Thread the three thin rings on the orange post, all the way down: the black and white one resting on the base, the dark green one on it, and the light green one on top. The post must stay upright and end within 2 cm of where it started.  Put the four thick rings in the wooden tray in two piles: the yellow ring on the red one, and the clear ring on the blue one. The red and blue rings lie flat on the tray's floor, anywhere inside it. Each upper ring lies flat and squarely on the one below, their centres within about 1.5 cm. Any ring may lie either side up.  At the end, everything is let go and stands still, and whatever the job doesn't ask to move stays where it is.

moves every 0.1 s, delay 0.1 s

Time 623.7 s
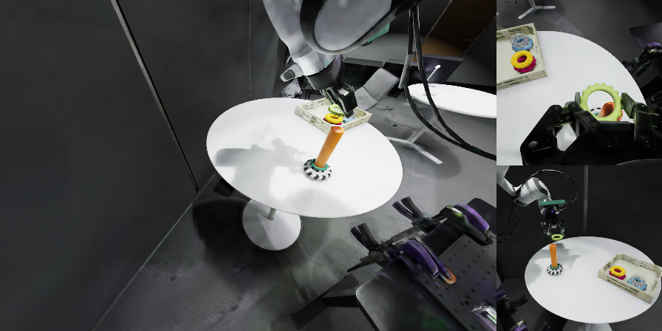C546 R573550354569571510515499401066e605451274

R504505481501498499490
R504503484
R505503488
R505503491
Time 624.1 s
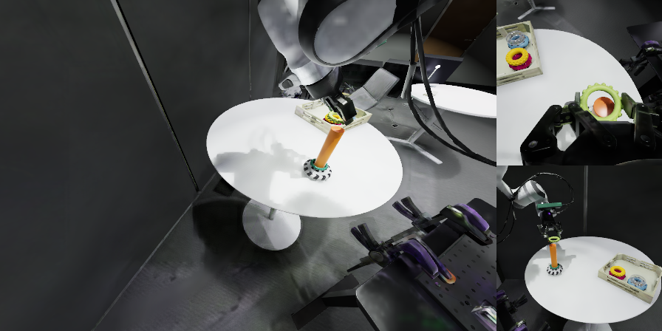C546 R572553350570571510516499401066e605451273

R506503492
R506504493
R505505493
R505503494
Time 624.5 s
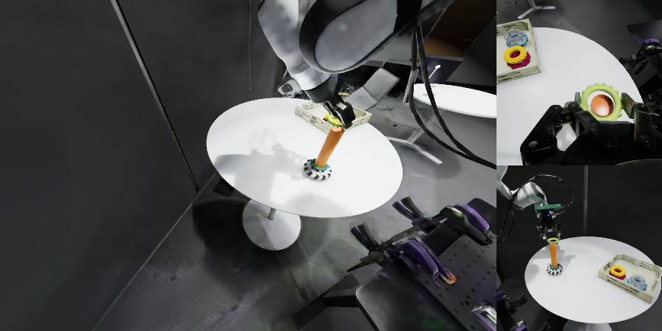C546 R572555348570571511516499401066e605451273

R505501495
R505500496
R505499496
R504498496
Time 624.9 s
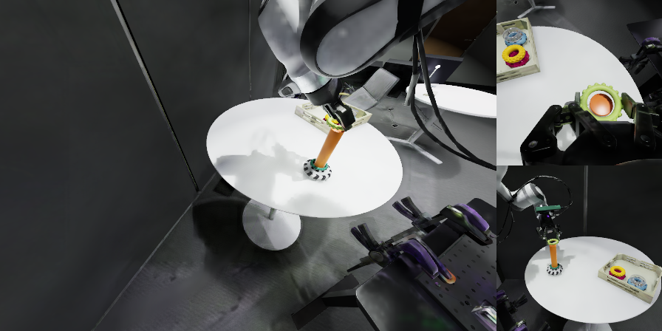C546 R572557348570571511516499401066e605451272

R504496497
R503495499
R502495501
R502497502
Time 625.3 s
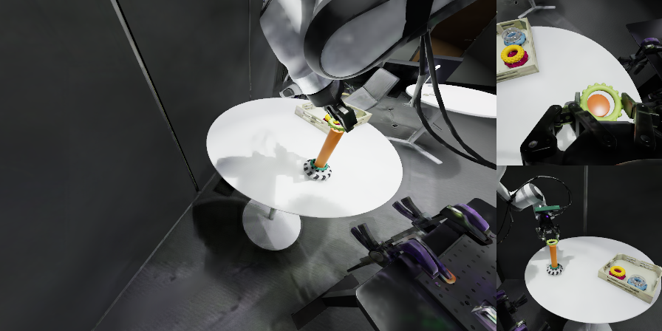C546 R572556347570571511516499401066e605450272

R501499502
hold
R500502501
R500502501
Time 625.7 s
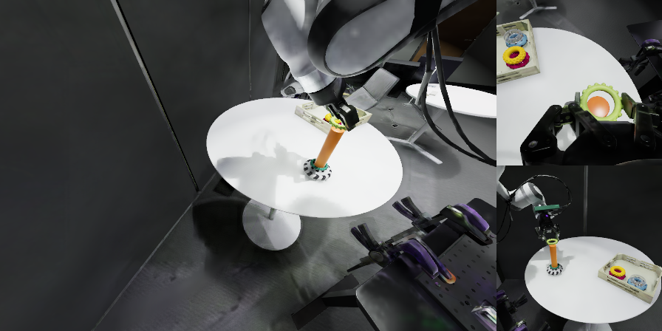C546 R573556347570571512517500401066e606449271

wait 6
R499504502
R498508503
R498513503
R498516502
R499518502
R500518502
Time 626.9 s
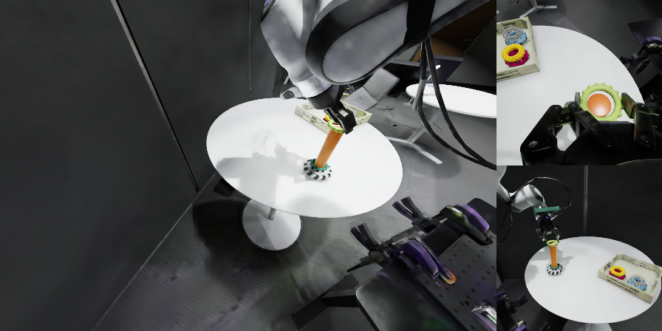C546 R572559347570571512517500401066e605450272

R500521502
R500524501
R500533501
R500540501
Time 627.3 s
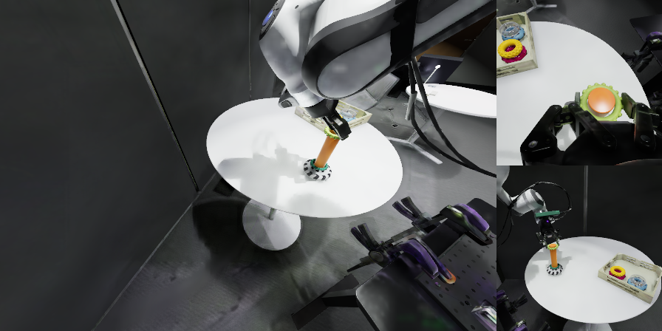C546 R572566347570571512517500402066e603453274

R500546501
R501549501
R501535501
R500532502
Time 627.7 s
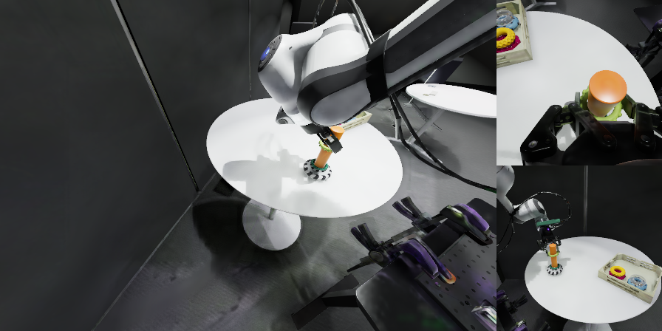C546 R572577346570571512517500402066e600457277

R499527502
R498525503
R499519503
R499517503
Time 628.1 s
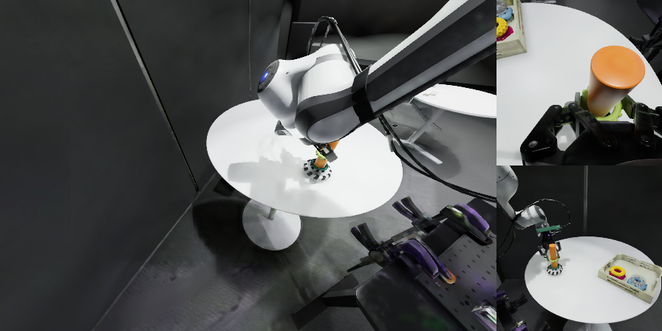C546 R572586346570571512518500402066e597461279

R498515504
R498514504
R498514504
R498513504
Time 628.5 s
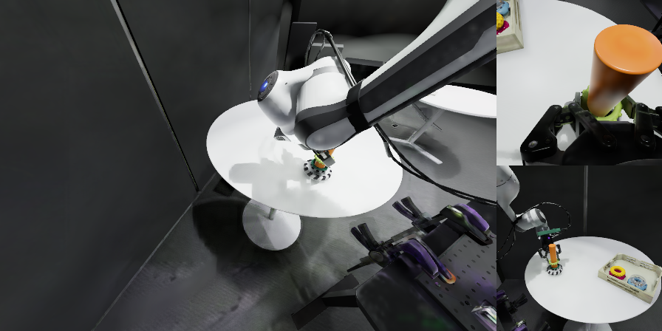C546 R573590345570571512518500402066e596463280

R498512504
R498511505
R498511505
R498508505
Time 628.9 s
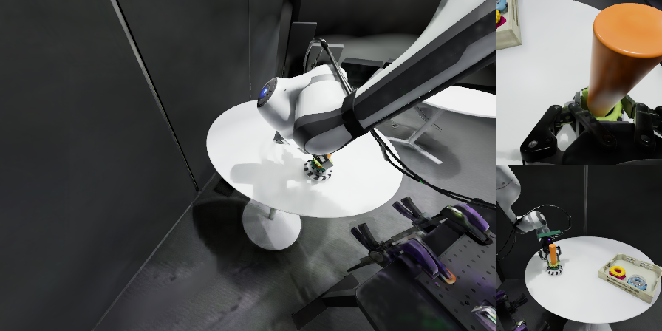C546 R572593345570571512517500402066e595464281

R498506505
R498503504
R498502504
R498502504
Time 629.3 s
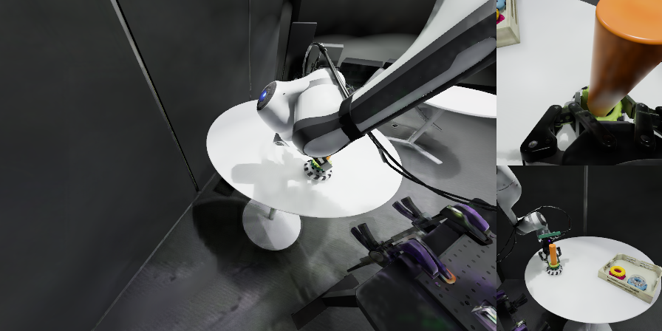C546 R572594345570571512517500402066e595465281

R498502504
R499502504
R500501503
hold
hold
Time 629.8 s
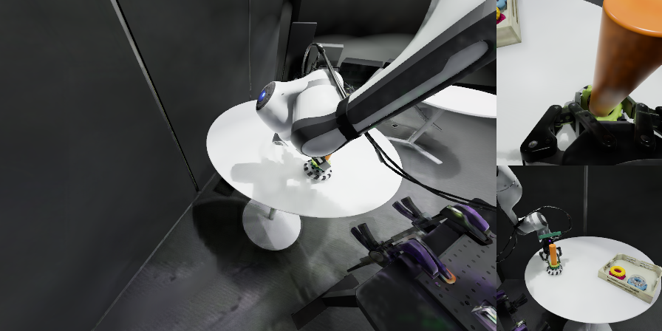C546 R572595346570571512517500401066e594466282

hold
hold
R500498499
R501498499
R501498499
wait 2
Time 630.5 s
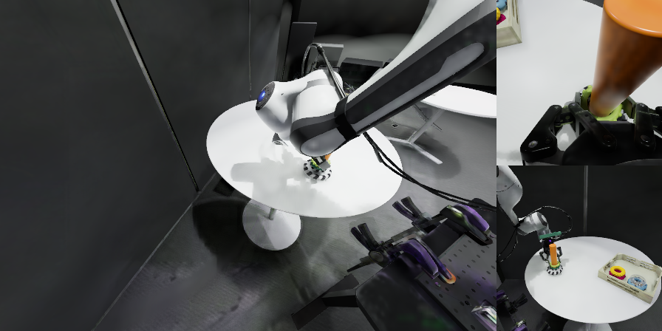C546 R572595347570571512517500401066e594467282

hold
R500499499499500500522
R499499499499500500522
R496497497499500500522
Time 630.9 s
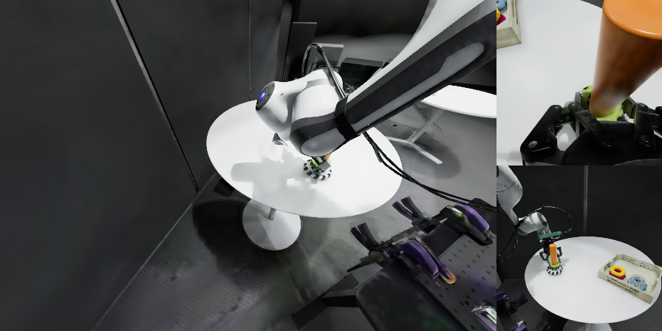C546 R572595347570570512517500401069e594467282

R493495495499500500515
R484490493499499500506
R476485492
R467478491
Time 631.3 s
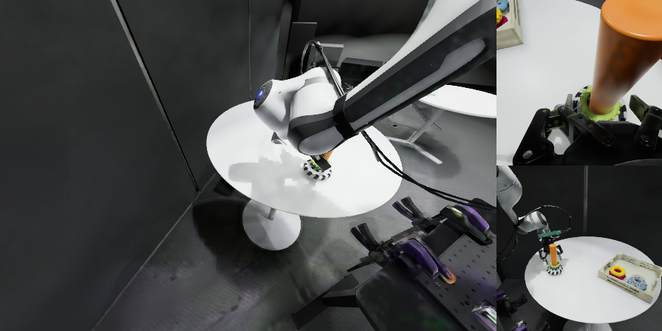C546 R570593347570570512517500401087e594467282

R462473490
R458469489
R457467489497501502500
R463473489497502502500
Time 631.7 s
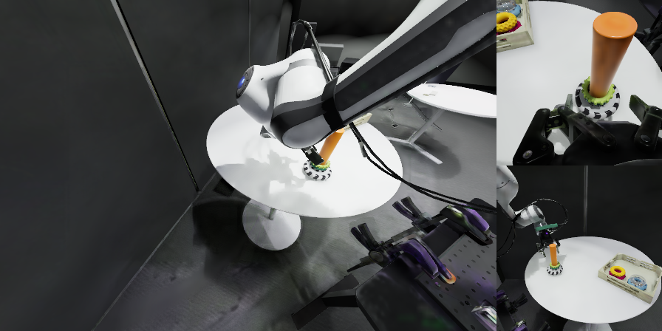C546 R560584345571569515519502402087e592467279

R470479491497502502500
R482490492496502501500
R490499494496502501500
R494505494496502501500
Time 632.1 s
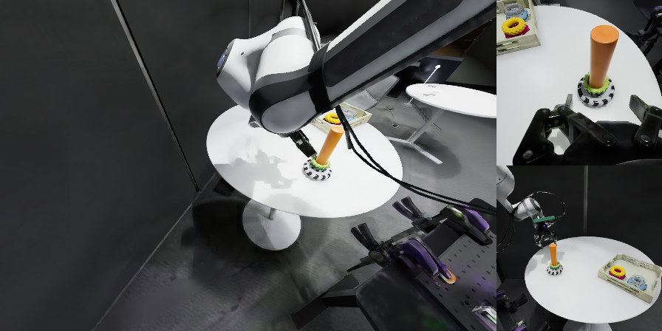C546 R552575344570569515518503402087e590467277

R496508494496501501500
R496507494496501501500
R496506494496501501500
R496504495497501501500
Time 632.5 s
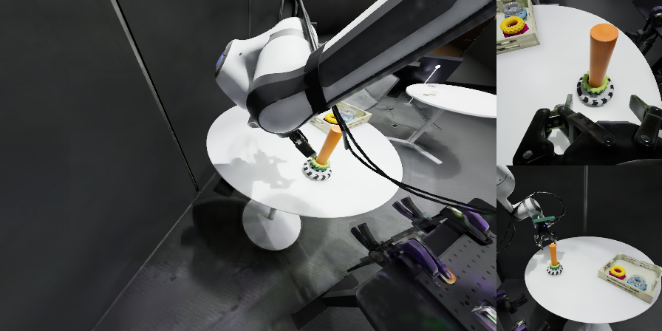C546 R552576344570570514518502402087e590467278

R498502497
R499501499
hold
hold
